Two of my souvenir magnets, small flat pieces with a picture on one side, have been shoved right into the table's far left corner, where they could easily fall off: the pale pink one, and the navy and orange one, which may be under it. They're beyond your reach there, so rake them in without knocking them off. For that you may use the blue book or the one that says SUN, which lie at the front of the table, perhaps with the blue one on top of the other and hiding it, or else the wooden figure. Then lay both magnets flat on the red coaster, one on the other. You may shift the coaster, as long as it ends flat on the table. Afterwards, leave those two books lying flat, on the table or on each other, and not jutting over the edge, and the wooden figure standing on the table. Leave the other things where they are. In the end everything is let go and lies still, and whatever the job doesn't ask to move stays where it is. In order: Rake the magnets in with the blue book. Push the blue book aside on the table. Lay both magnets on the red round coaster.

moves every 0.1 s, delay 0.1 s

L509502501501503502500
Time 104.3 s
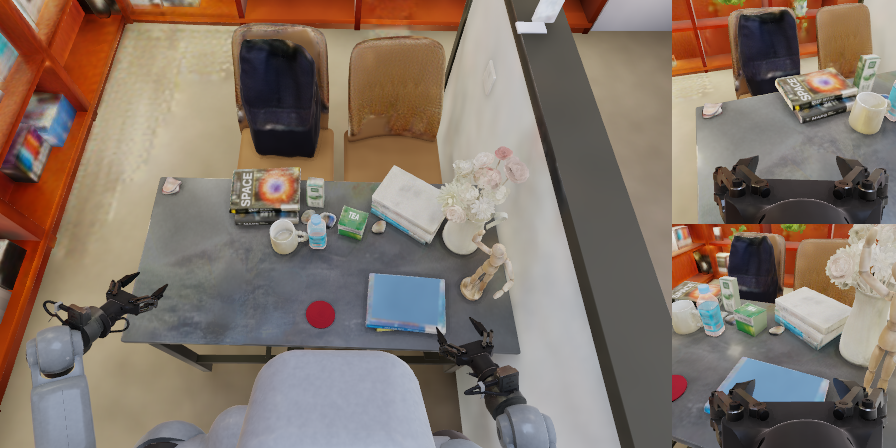C563 R575770313478555580596500527090e590705163 L381771344532557576593497463090e384742204

L518504502502505504500
L528507502503508506500
L534508502504510506500e495492495
L536509501504511506500e494491496
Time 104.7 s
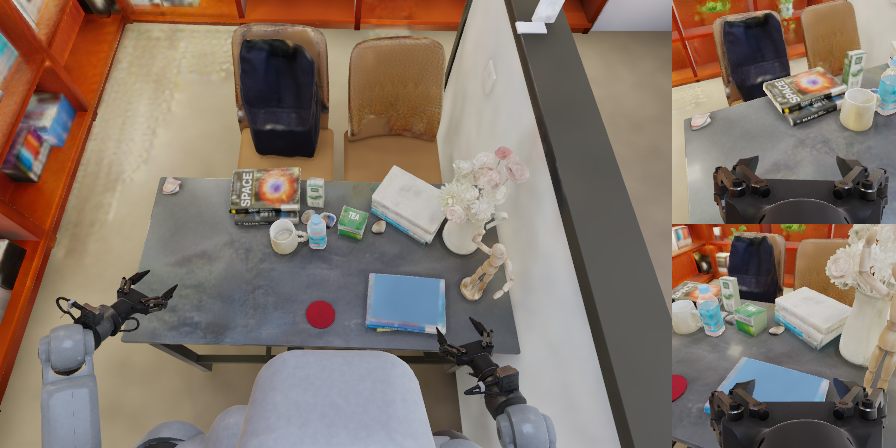C563 R575770313478555580596500527090e590705163 L389772345535556575589504455090e384742204

L535509501504511507500
L535509502504510507500
L536508502504510507500
L536507503505511507500
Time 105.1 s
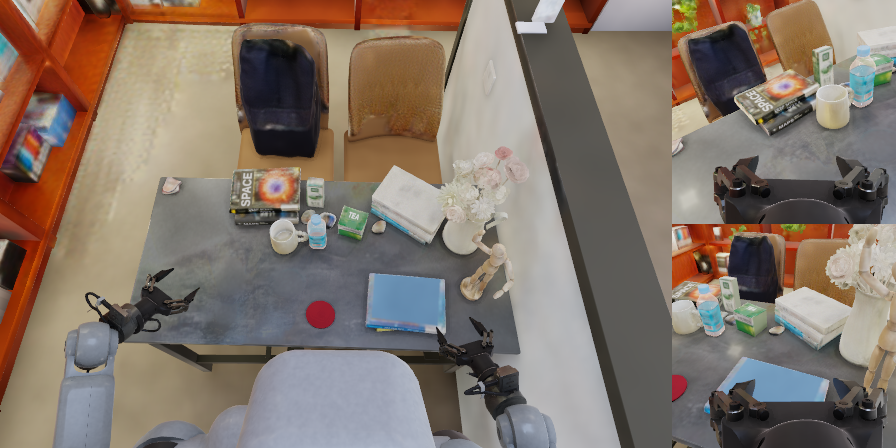C563 R575770313478555580596500527090e590705163 L403776346541555573581516443090e382740204

L536507503505511507500
L535508503504510507500
L536507503504510507500
L536506503505510507500
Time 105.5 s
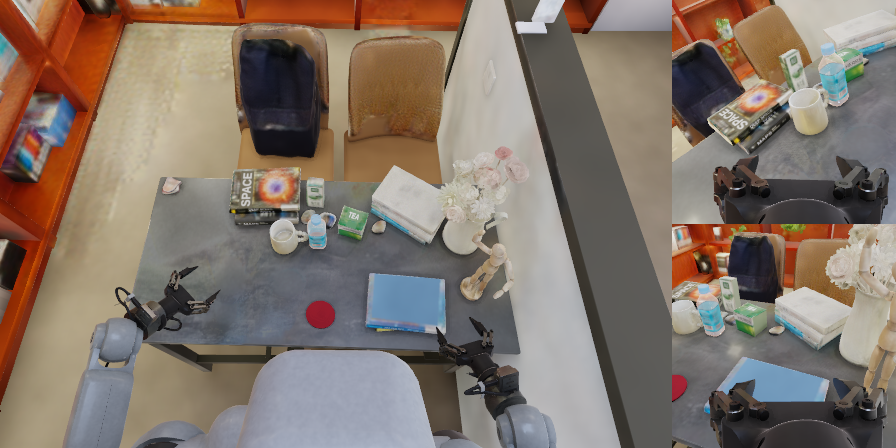C563 R575770313478555580596500527090e590705163 L417779347546555570569528433090e380740206

L536506502505511506500
L536507502504511506500
L534507503504510507500
L536507503505510507500
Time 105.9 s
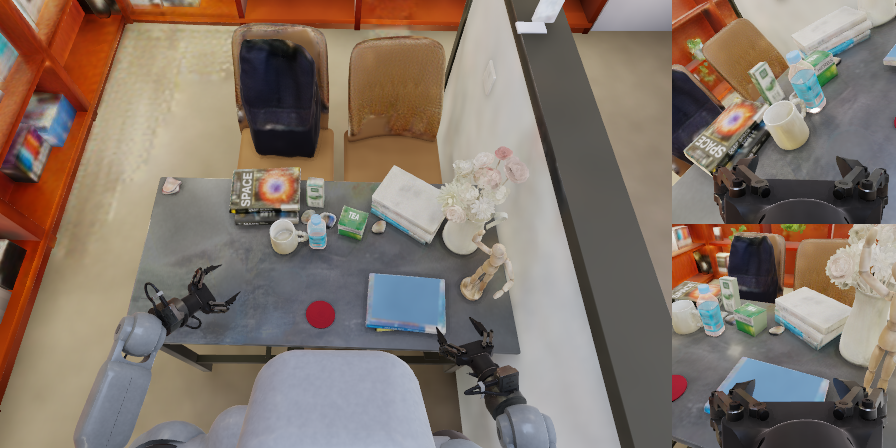C563 R575770313478555580596500527090e590705163 L431782348550555566555539426090e378740212

L536507503505511507500
L536507502504511507500
L535506503505510507500
L536506503505510506500
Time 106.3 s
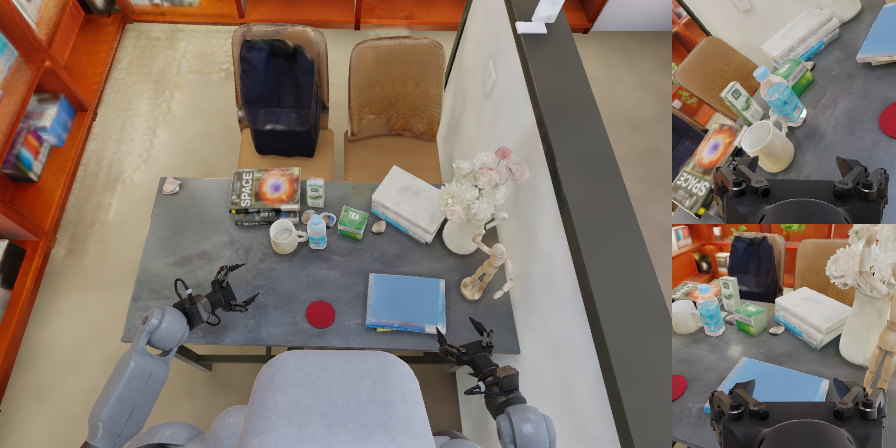C563 R575770313478555580596500527090e590705163 L445785349554557562539549422090e377742219

L536506503504511506500
L535507503504511506500
L535508503505510507500
L535508502504510507500
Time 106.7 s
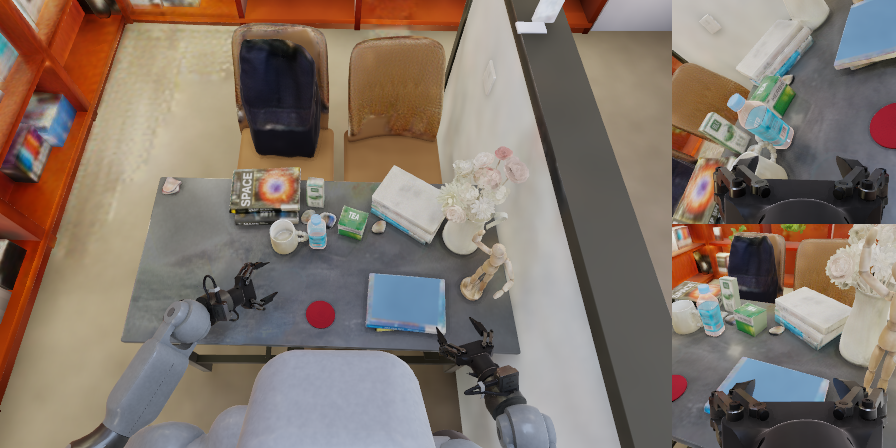C563 R575770313478555580596500527090e590705163 L460788351557558558522558421090e378745228

L536507502504511506500
L535508503505511507500
L535509502504510507500
L535508502504510506500
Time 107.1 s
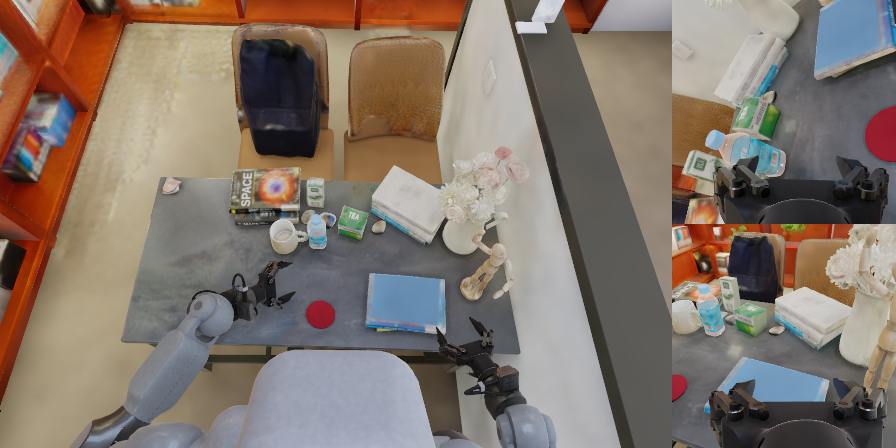C563 R575770313478555580596500527090e590705163 L474791352559561553504564423090e383750237

L534508503504510506500
L534509504504510507500
L534508505504510507500
L534508505504510506493
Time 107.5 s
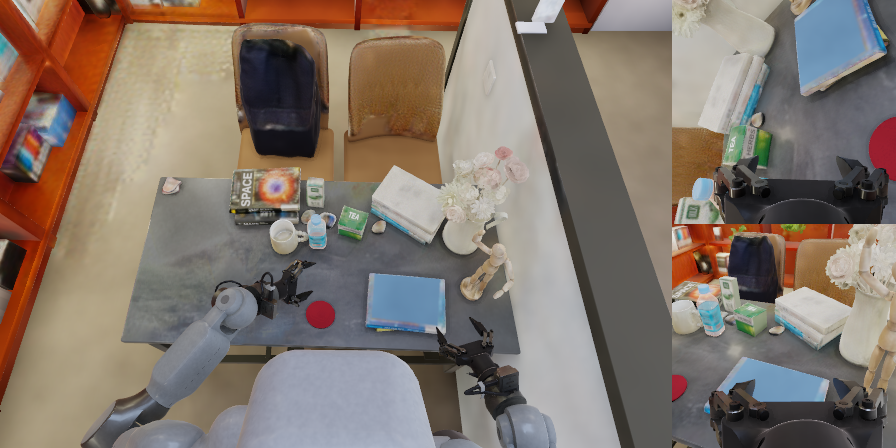C563 R575770313478555580596500527090e590705163 L488794353560563548486568428090e389754247

L533509506504509506493
L532510507503509507488
L533510508503509506491
L532509511504508506486
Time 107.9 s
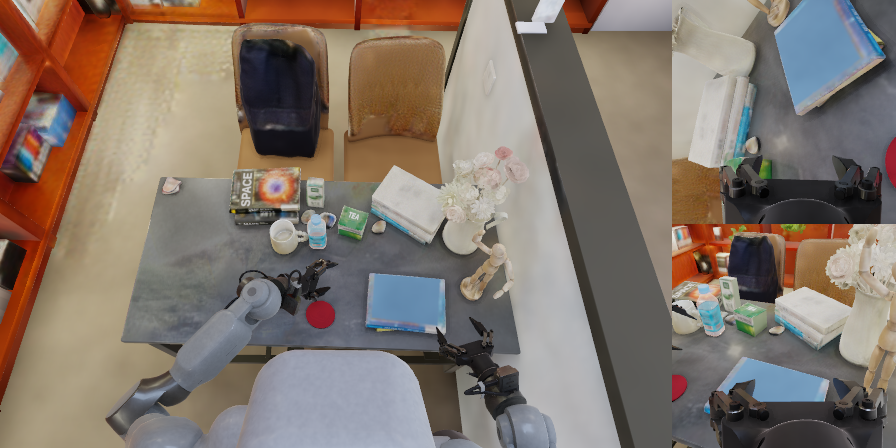C563 R575770313478555580596500527090e590705163 L502798356561566544471570435079e397757258

L531511510504508506490
L531510511503508506482
L530512512503508506487
L530511514503508505479
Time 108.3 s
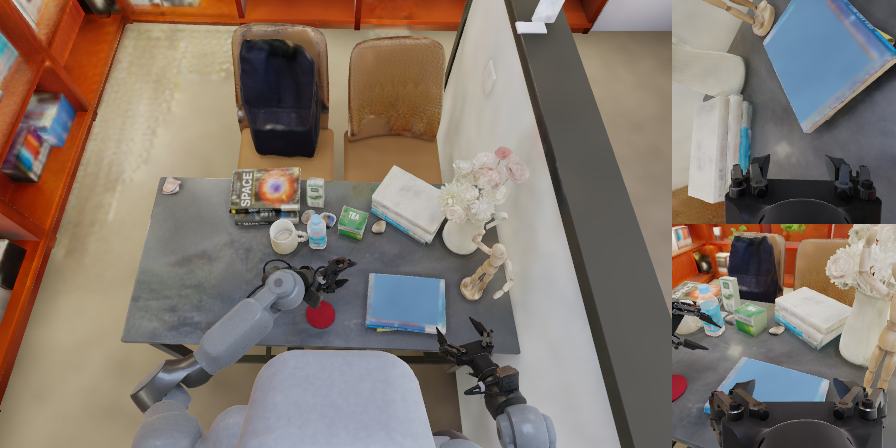C563 R575770313478555580596500527090e590705163 L516801360560569540458571443061e407759268

L529512514503507505485
L528511515503506505476
L529511514503507505483
L526511515503506505476
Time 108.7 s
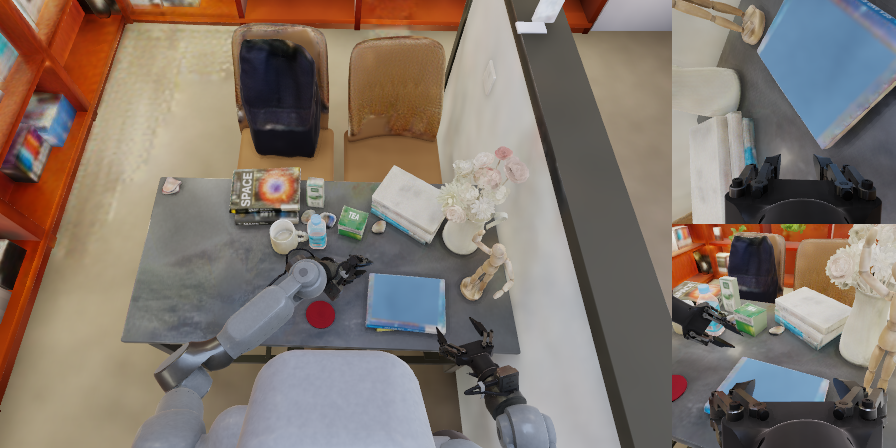C563 R575770313478555580596500527090e590705163 L528805366560571537447570451036e418758278

L521509513502505504483
L516508510501504504490e512489521
L508505507501502502500e503489516
L507504506502502502485
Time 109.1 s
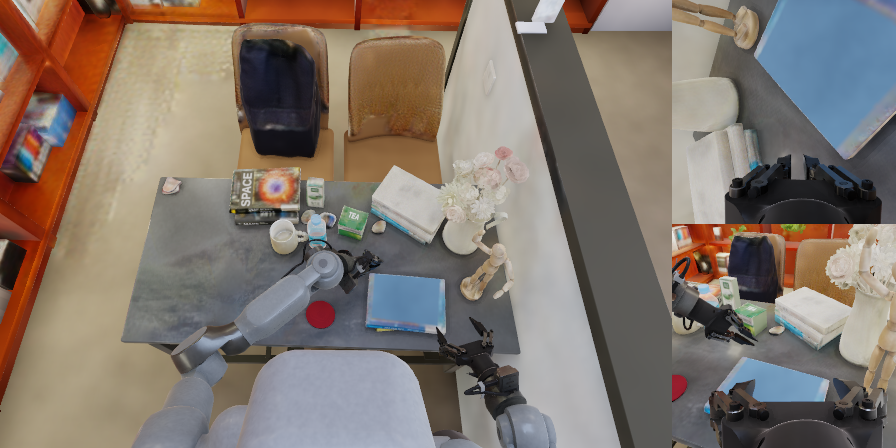C563 R575770313478555580596500527090e590705163 L537808370559573535441568457016e425755286

L508506505501502502485
L509503504501502502493
L506502504
L506503504501502501500e502491512
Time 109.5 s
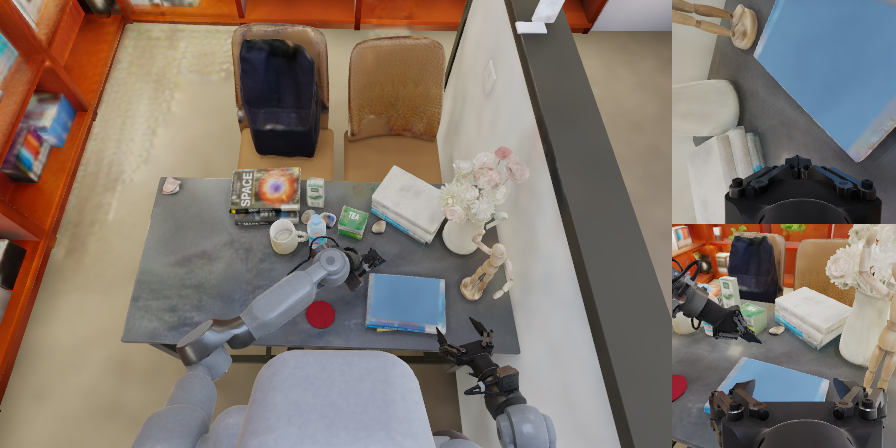C563 R575770313478555580596500527090e590705163 L540809372558574535438567460000e428753290

L506503504e501489513
L504503505501501502500
L504503504
L504501502
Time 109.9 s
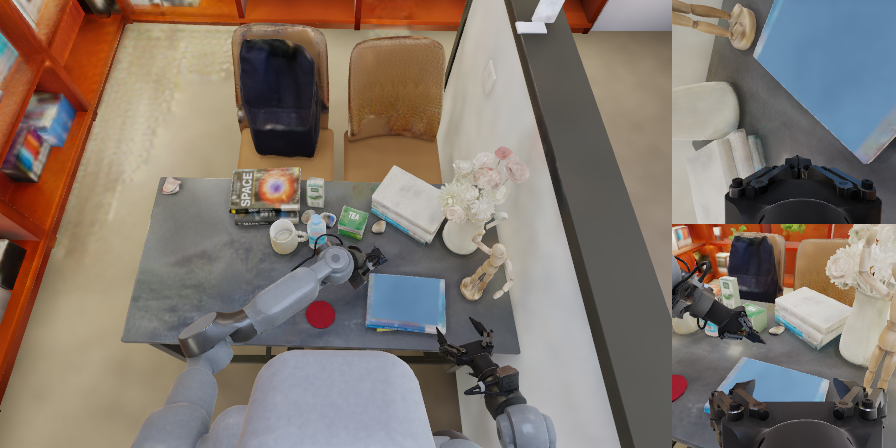C563 R575770313478555580596500527090e590705163 L543810373558574534436567461000e429750293

hold
hold
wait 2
L499503500
L498506499
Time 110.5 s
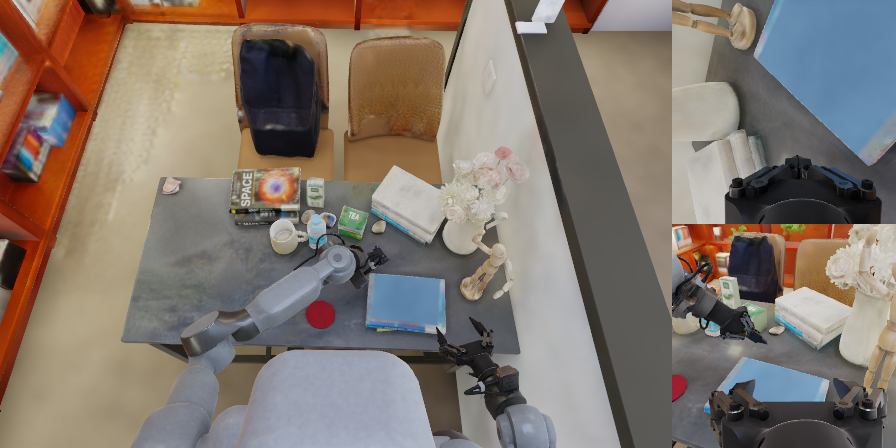C563 R575770313478555580596500527090e590705163 L544810373557574534436567462000e430750294

L498507499
L498509498e497496504
L498509499e496495505
L497507500
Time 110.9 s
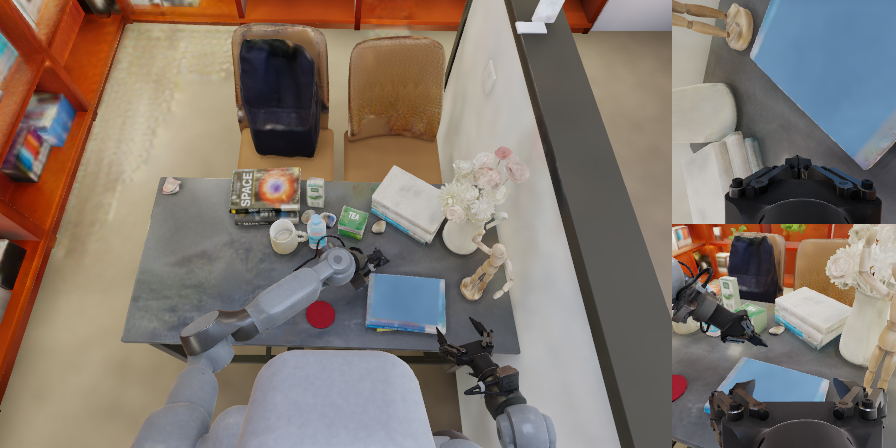C563 R575770313478555580596500527090e590705163 L544813373558574534436567462000e430750294

L498506500
L499507500
L499507500
L499508498e499496504
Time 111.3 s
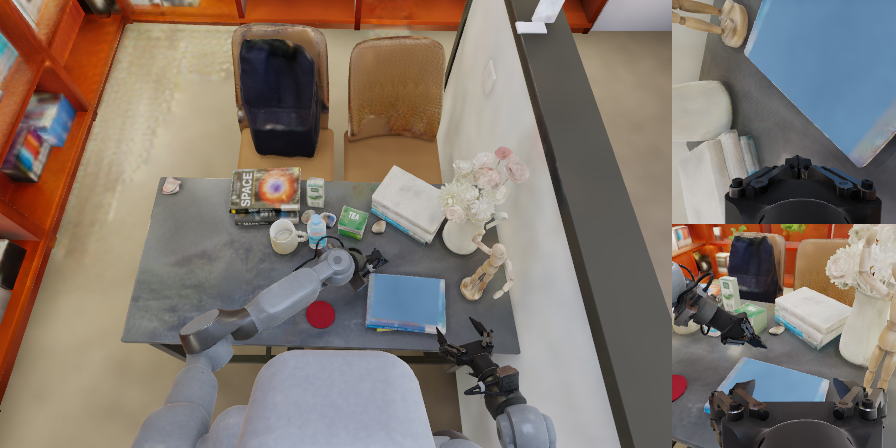C563 R575770313478555580596500527090e590705163 L543815373557574534436567462000e429749295

L500509498e498496505
L498507501
L498506501
L499507500
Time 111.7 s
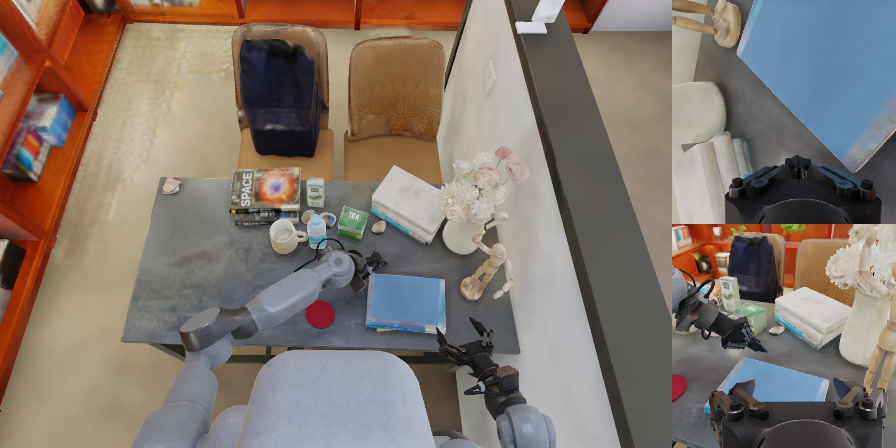C563 R575770313478555580596500527090e590705163 L543818373557574534436567462000e429748295

L500506499
L500507498
L500508498
L500508498e500496504
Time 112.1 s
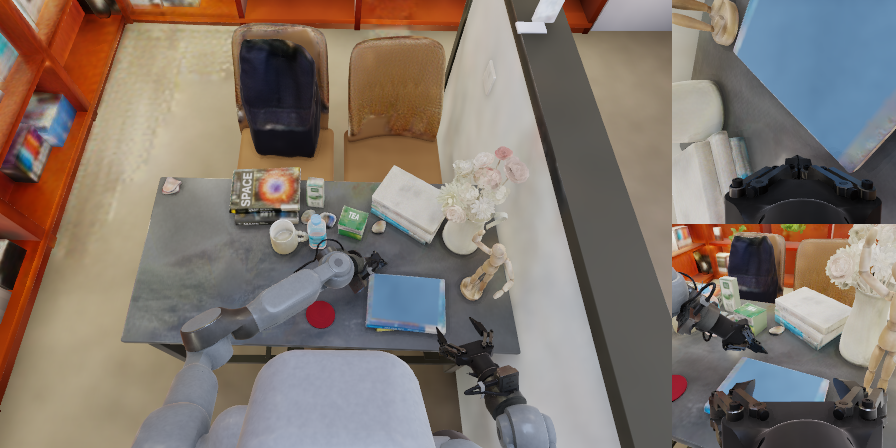C563 R575770313478555580596500527090e590705163 L543820373557574534436567462000e429748295

L500508499e500495505
L498508501
L498507501
L500507499
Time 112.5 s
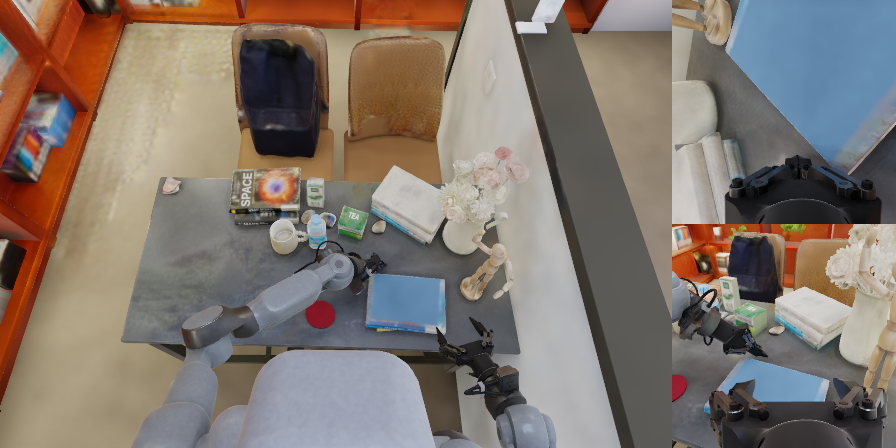C563 R575770313478555580596500527090e590705163 L543823373557574534436567462000e430748296

L501508498
L500508498
L499507498
L499508499e501497503
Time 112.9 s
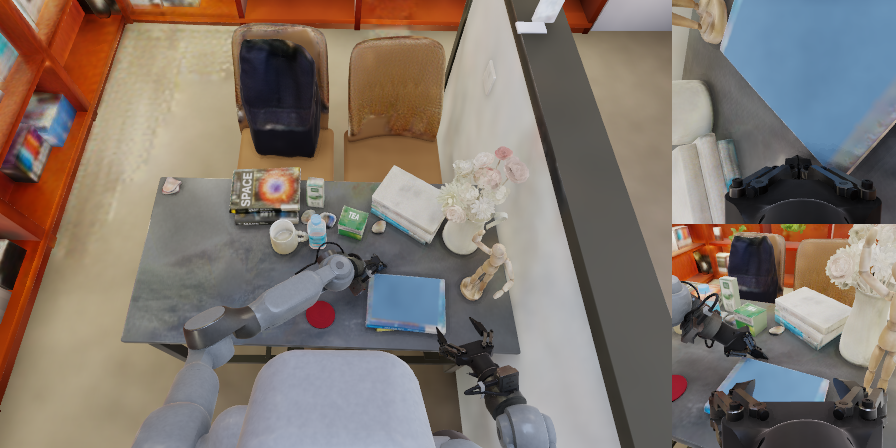C563 R575770313478555580596500527090e590705163 L543825373557574534436567462000e431748296

L500508498e501496504
L499507500
L500500500
L500500500
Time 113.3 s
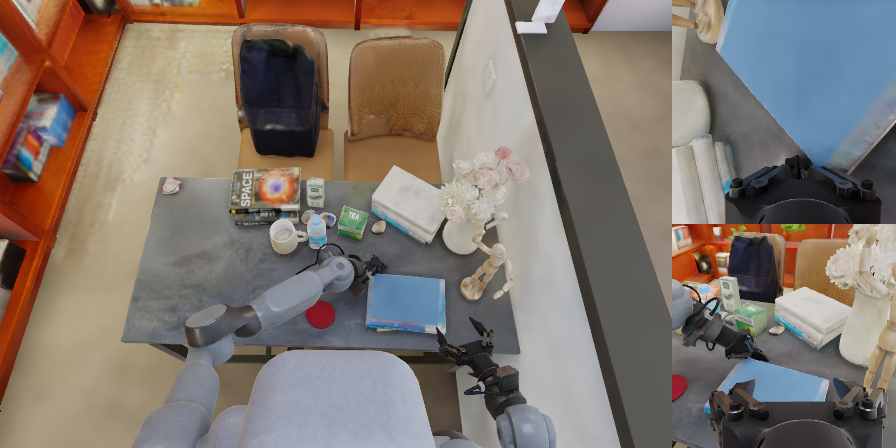C563 R575770313478555580596500527090e590705163 L543827373558574535436567462000e431747297

hold
hold
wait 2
L500496496
L500491493
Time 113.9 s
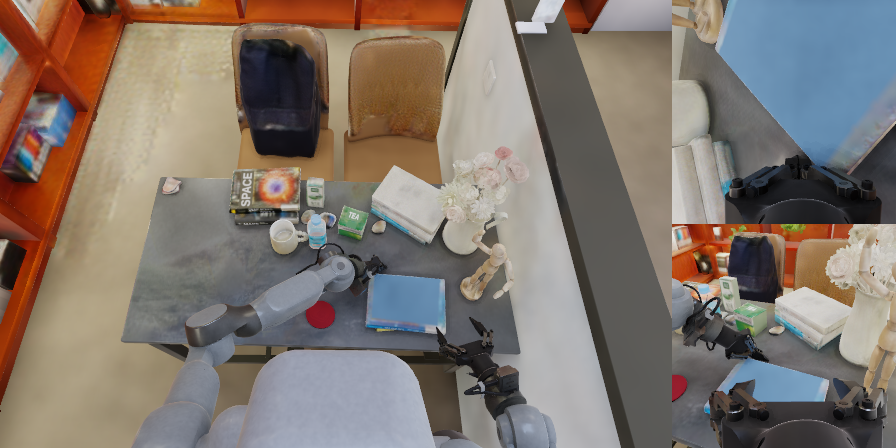C563 R575770313478555580596500527090e590705163 L543826373557574534436567462000e431747297

L500486489
L500483486501501499500
L497488482
L494495478
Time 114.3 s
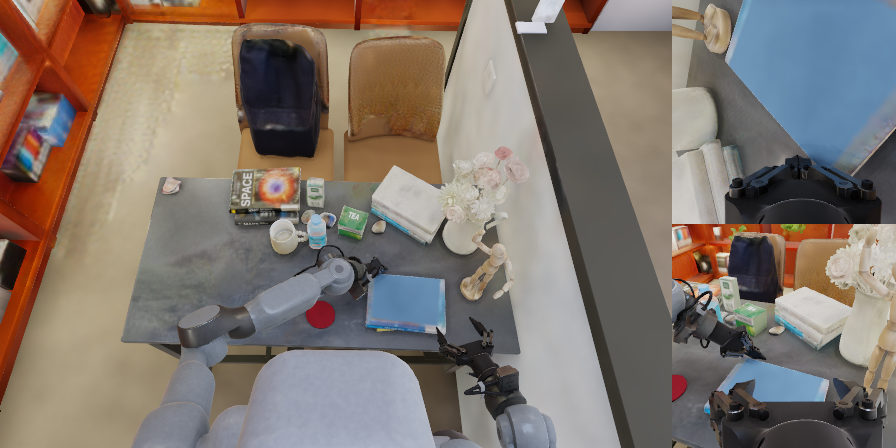C563 R575770313478555580596500527090e590705163 L543821369558574535436567463000e426747296

L493500476
L494501475
L494503473
L494504472
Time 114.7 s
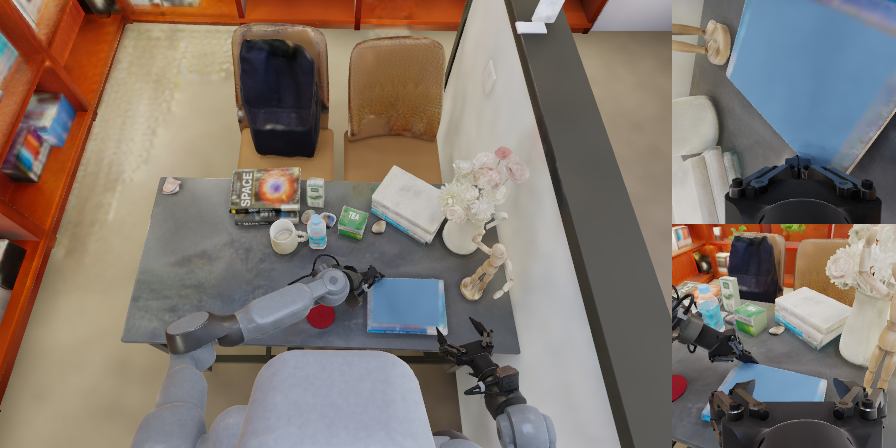C563 R575770313478555580596500527090e590705163 L540819362558573536437568463000e420748293

L495488480499502500514e485496498
L495472488499502499506
L494474484501504495507
L492484475503506491500
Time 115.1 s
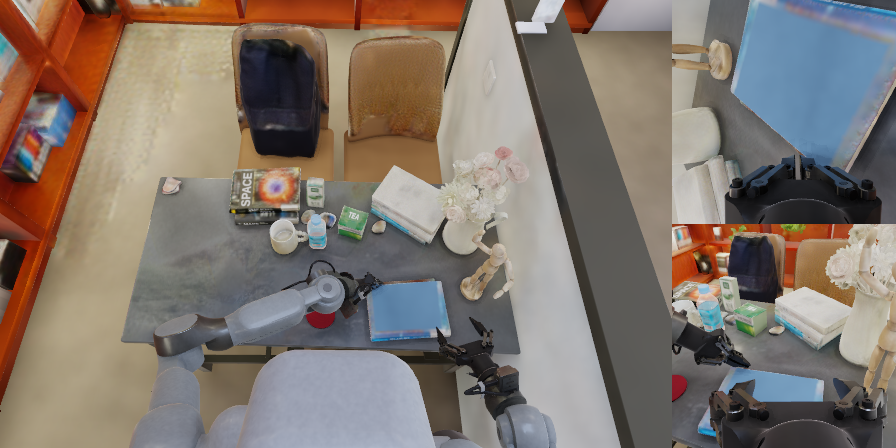C563 R575770313478555580596500527090e590705163 L537813355560572534437569464007e413747291

L488497466503507491509
L490498464503507490508
L491498465503507490511
L489499466503507491508
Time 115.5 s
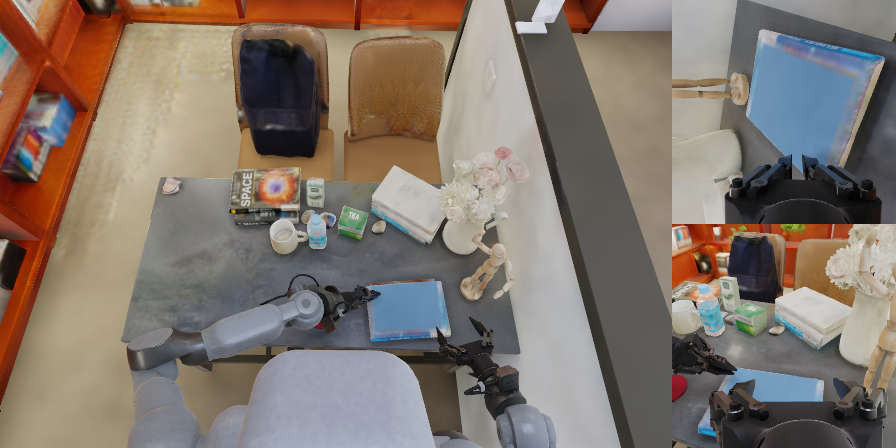C563 R575770313478555580596500527090e590705163 L533810343573561531445579474015e400746283

L489498466503507491511
L489499466502507491508
L489499465502507490511e480499474
L488499467503507491508e482499475
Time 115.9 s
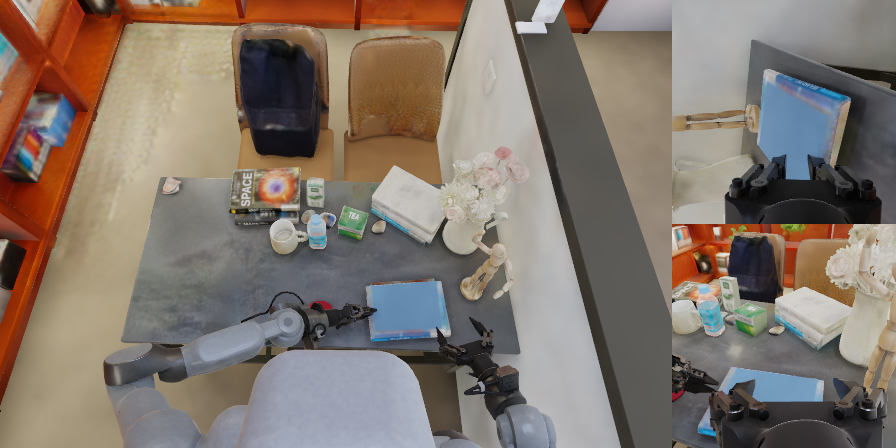C563 R575770313478555580596500527090e590705163 L529808329584549525454587483028e390745275

L492501480501504495505
L494501485501503495508
L494501482502504493507
L491508479502505494505
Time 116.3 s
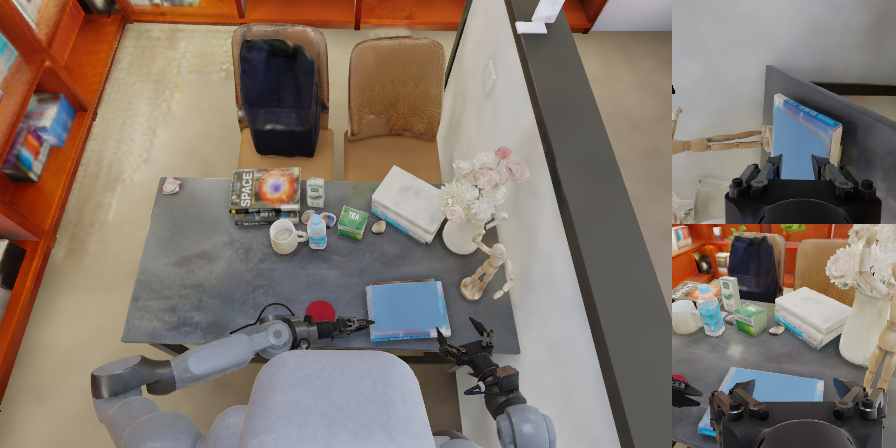C563 R575770313478555580596500527090e590705163 L527807320590538520463592490037e386745269

L495505488501503497500
L498509497500501498500
L500511499501502497500
L499514498501502498500
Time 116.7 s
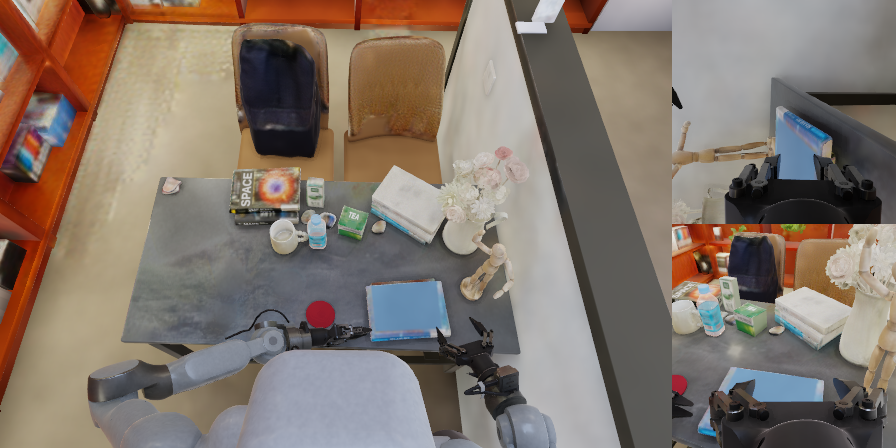C563 R575770313478555580596500527090e590705163 L525809316593533517468595493040e385745267

L499512499500501498500
L500509498500501498500
L500509498501502498500
L500509498
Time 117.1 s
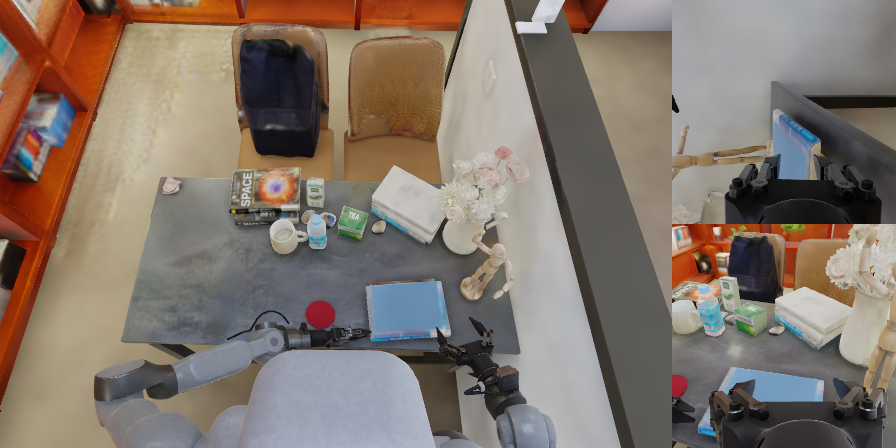C563 R575770313478555580596500527090e590705163 L525813316595529515471596495040e387746267

L499509499500501499500
L500505499
L500503499
hold
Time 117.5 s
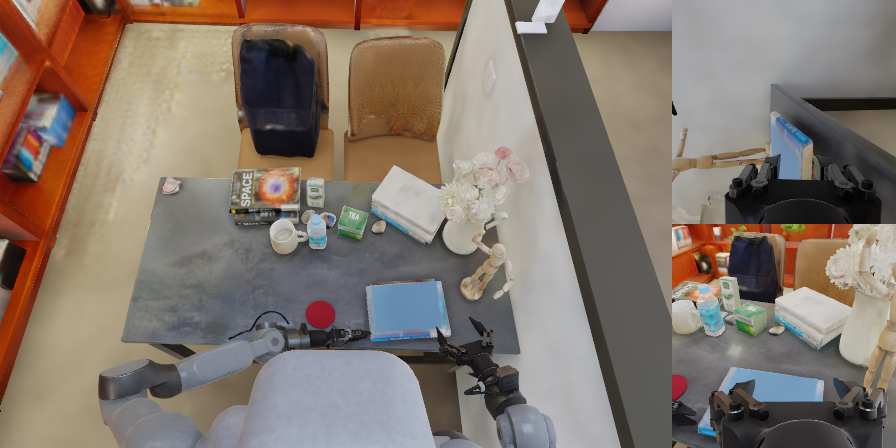C563 R575770313478555580596500527090e590705163 L525815316595528514473596495040e389747268

hold
L506503503500504500500
L512506507500508500500
L518507511501505500500
L520509508
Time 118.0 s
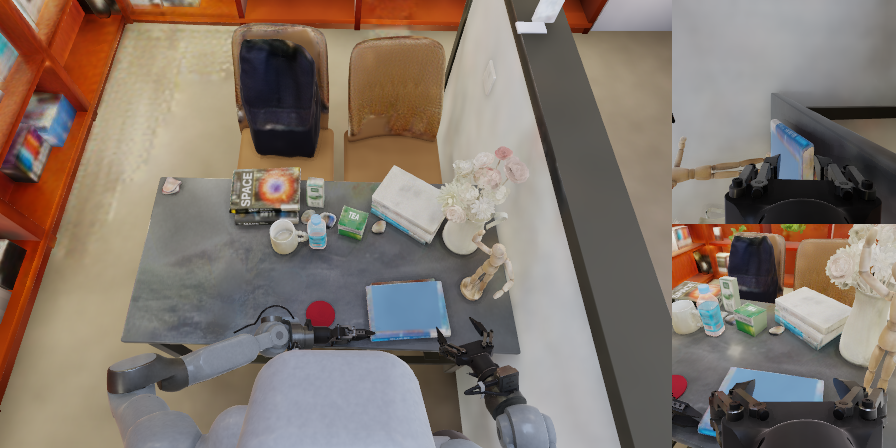C563 R575770313478555580596500527090e590705163 L529816317596527507473596497040e393749271

L523509501
L523509502
L512500501500500496500
L502491500501500492500
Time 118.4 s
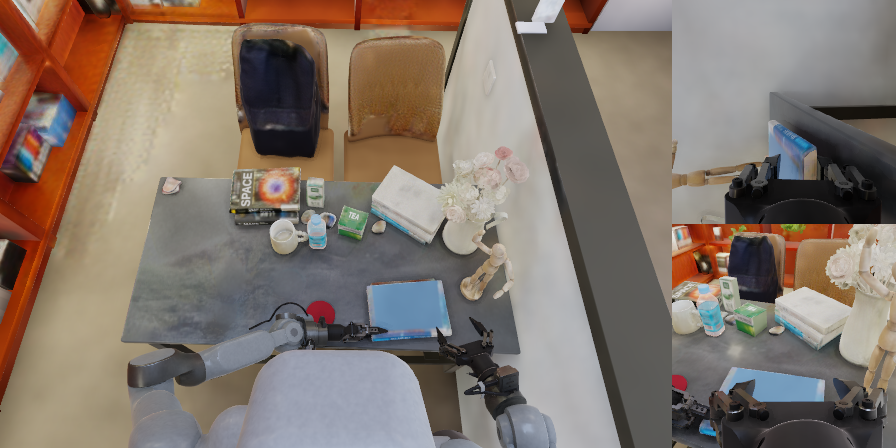C563 R575770313478555580596500527090e590705163 L538818318596526507474597498040e400752274

L497488501501499490500
L498487501500499489500
L499493501500500494460
L500498502500500499460
